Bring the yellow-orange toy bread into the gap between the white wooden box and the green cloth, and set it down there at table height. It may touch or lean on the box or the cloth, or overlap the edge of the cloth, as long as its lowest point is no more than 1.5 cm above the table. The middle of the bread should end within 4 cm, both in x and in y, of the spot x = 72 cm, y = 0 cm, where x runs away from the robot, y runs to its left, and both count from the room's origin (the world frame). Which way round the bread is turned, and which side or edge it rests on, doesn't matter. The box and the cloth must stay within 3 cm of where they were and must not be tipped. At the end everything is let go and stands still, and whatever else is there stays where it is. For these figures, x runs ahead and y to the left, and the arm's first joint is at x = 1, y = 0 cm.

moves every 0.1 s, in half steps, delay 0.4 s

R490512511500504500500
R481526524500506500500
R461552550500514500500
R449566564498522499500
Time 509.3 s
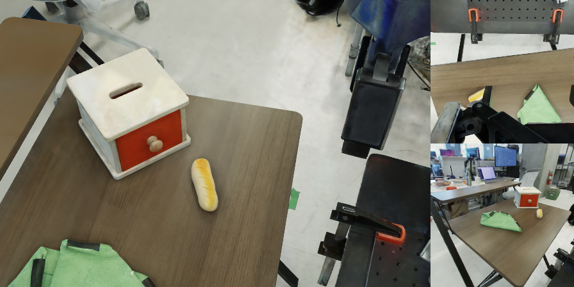C550 R535594332500600501466501406088e645508288

R438584576500530500500
R432590580500538500500
R434594579502542501500
R434594579500544500500
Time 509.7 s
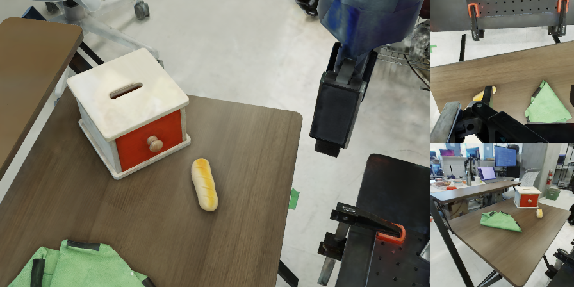C550 R530601339500600500458500409088e636506291

R438598576502546501500
R439602574502546501500
R443608567502544501500
R445610564500544500500
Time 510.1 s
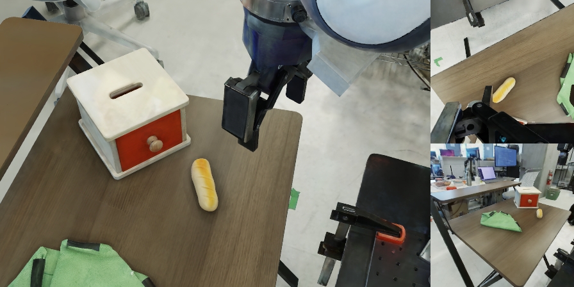C550 R517621355500600500433500426088e612505304

R453612557500540500500
R456614549500536500500
R470598532500526500500
R478584520500518500500
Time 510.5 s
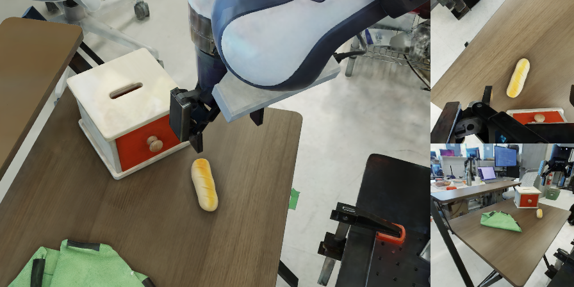C550 R505644370500600500411500454088e590513318

R488554510502512501500
R495538506502506501500
R497514501
hold
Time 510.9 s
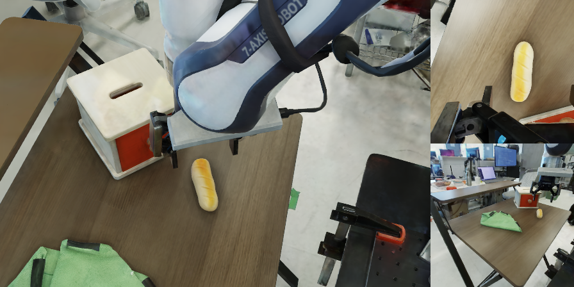C550 R498667379501600500403500476088e573526328

R496496503
hold
hold
hold
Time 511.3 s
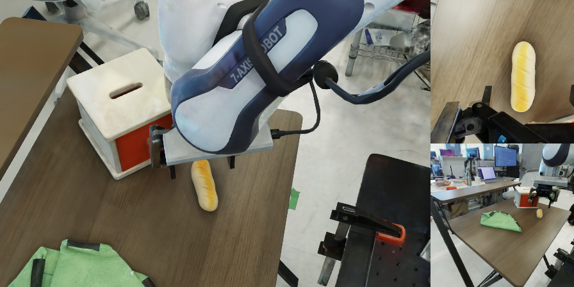C550 R498674379500600500402500480088e569531330

R502516501
R506534501
R505544503
R501540503
R496524503500498500460
R496516503500498500460
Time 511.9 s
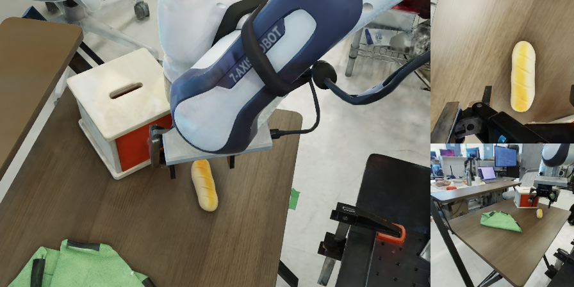C550 R498676379501600500402500481088e569531331

R497506501500500500460
R500502500500500500460
R498500499499500502460
R500500500499500502460
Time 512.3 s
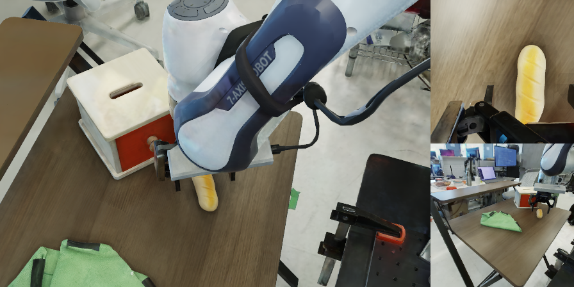C550 R498683380501600500402501480080e566535333

R500500500500500500460
R500500500500500500462
R498484499500500500471
R500468500500500500477
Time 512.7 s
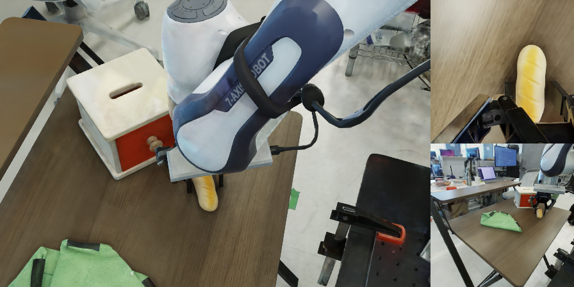C550 R498683380501600500402501480043e565536333

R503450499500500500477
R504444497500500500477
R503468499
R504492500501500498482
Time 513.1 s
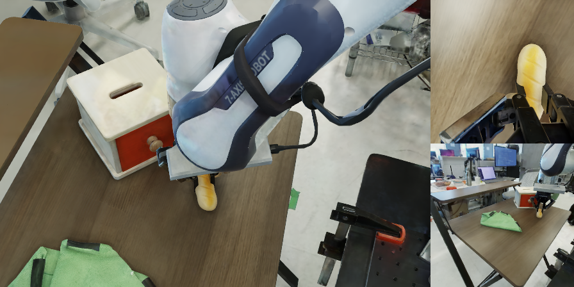C550 R498681380500600500402500480023e567534332

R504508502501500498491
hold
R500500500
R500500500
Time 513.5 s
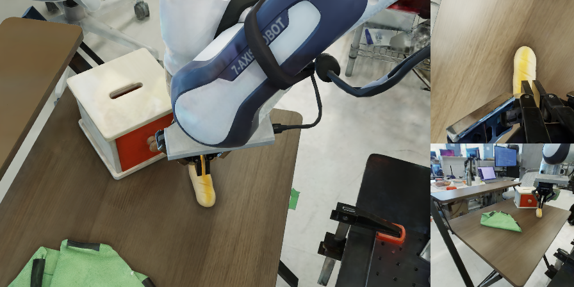C550 R498673380500600500402500480004e570530330

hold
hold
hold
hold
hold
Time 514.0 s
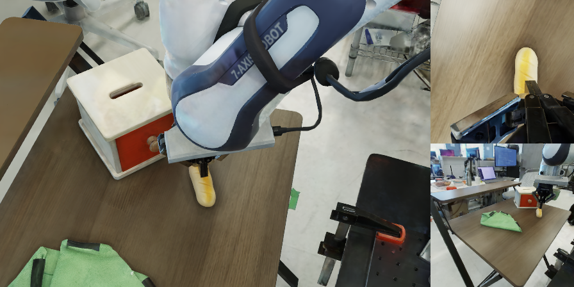C550 R498674380500600500402500480000e570530330

R499500502500500500540
R497500505500500500540
R496502507499498502540
R496504507499498502540
R497510505499498502540
R494512503500498500540
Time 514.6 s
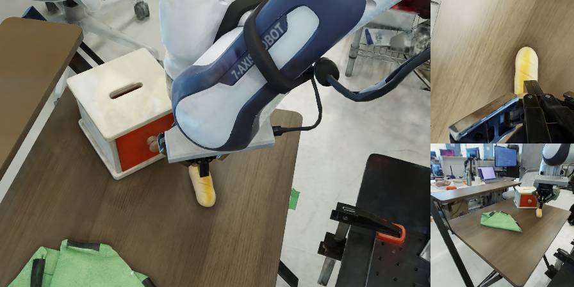C550 R498674380501600500402501480007e570530330

R494524503500500500537
R495530504499500502528
R498536504499500502519
R497534501499500502511
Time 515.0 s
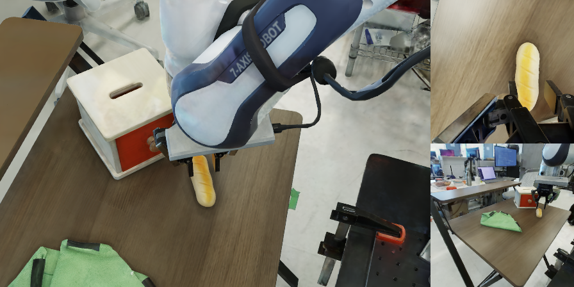C550 R498675381500600500402500479042e569531331

R494524499499500502460
R495518497499500502460
R498508499500500500460
R497502501500500500460
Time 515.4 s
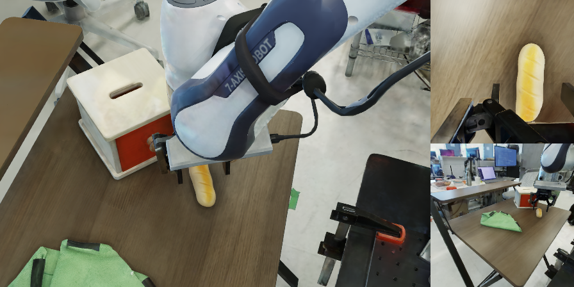C550 R498681382501600500402501479074e567535333

R497500501499500502460
R499500502499500502460
R500502500500500500460
R499500497500500500469
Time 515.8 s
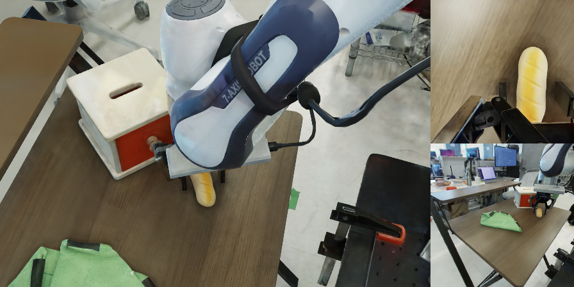C550 R498684382501600500402501479054e565537334

R498500499500500500477
R500500500500500500477
R499486502500500500477
R500472500
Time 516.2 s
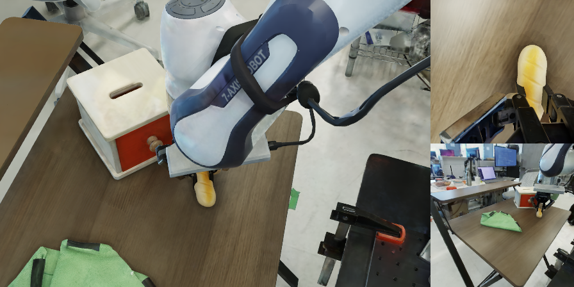C550 R497684382500600500402500479023e565537334

R501450498
R504440497
R503462499
R504490500
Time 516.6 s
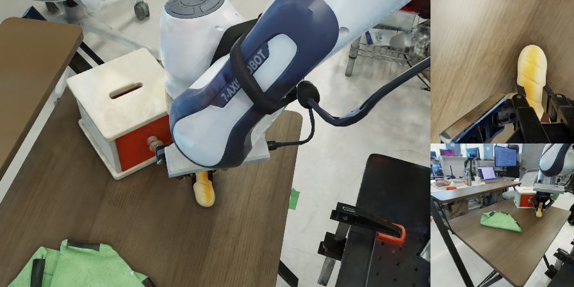C550 R497683382500600500402500479023e566536333

R503508499
hold
hold
hold
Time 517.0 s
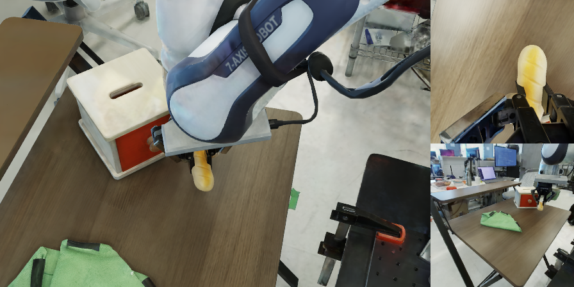C550 R497673382500600500402500479023e569531331

hold
hold
R493492487
R483484476
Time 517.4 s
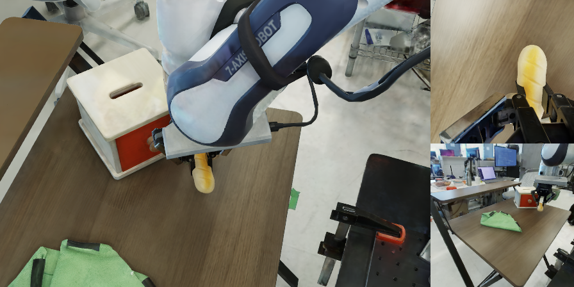C550 R497674382500600500402500479023e569531331

R457474453
R437472443
R414478444
R405488453
R405506471
R409516480
